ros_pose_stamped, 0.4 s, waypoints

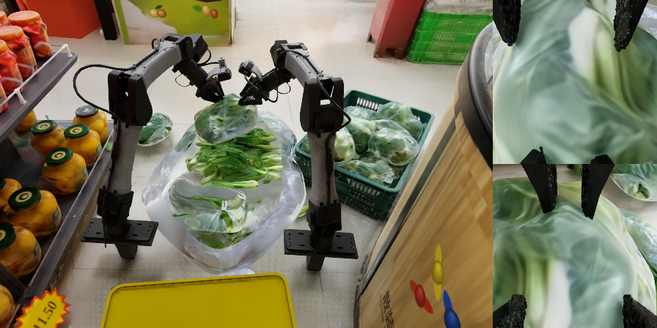R 396 -42 369, 0 80 -60, 100 -1 -2, 55. L 393 26 358, -1 -67 -74, -100 -1 2, 19. Camera -532 -103 917, 74 4 -67, 6 -100 1
right_pose: {position: {x: 0.3961, y: -0.0424, z: 0.3691}, orientation: {x: -0.641, y: -0.625, z: -0.310, w: 0.319}}
right_gripper: {position: 0.0549}
left_pose: {position: {x: 0.3929, y: 0.0263, z: 0.3583}, orientation: {x: 0.665, y: -0.654, z: 0.249, w: 0.260}}
left_gripper: {position: 0.0193}

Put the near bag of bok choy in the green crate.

right_pose: {position: {x: 0.3930, y: -0.0238, z: 0.3593}, orientation: {x: -0.639, y: -0.624, z: -0.313, w: 0.322}}
right_gripper: {position: 0.0536}
left_pose: {position: {x: 0.3926, y: 0.0266, z: 0.3578}, orientation: {x: 0.666, y: -0.654, z: 0.249, w: 0.258}}
left_gripper: {position: 0.0073}
